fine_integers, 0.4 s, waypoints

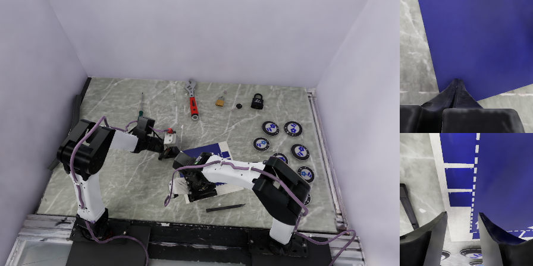R 173 -62 35, 3 3 -100, 95 32 4, 39. L 319 61 20, 2 -92 -40, -100 -2 -1, 0. Camera -133 -42 920, 53 3 -85, 6 -100 1
17300,-6247,3481,18205,25493,708,3945,31941,6150,1979,15226,-14948,10037,0

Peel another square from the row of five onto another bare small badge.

17563,-5338,3681,18283,25537,1174,4000,31341,7265,-85,16246,-14757,9176,0
